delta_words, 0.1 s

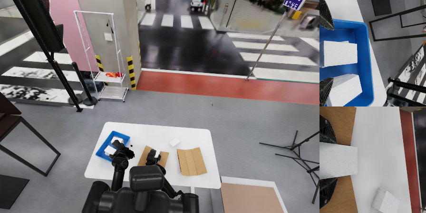R 6 1304 586, 24 62 75, 95 0 -31, 60. L -374 1198 568, -68 62 39, 49 0 87, 87. Camera 1330, 2 73 68, 100 -3 0

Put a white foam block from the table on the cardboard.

R left 1 tipaway 0 open 13 L right 0 close 1
